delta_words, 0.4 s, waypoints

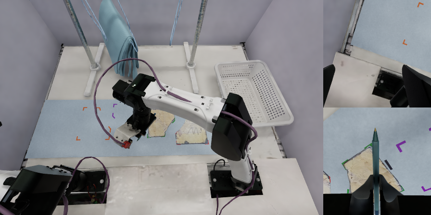R -51 595 203, -13 95 -29, -86 4 51, 7. L -458 377 124, -25 76 59, 93 3 36, 90. Camera 692, 2 90 44, 100 -3 0

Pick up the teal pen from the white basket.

R left 53 down 31 near 70 tipnear 2 ccw 28 tipleft 3 close 7 L left 28 up 17 near 55 tipaway 5 ccw 26 tipright 7 open 1
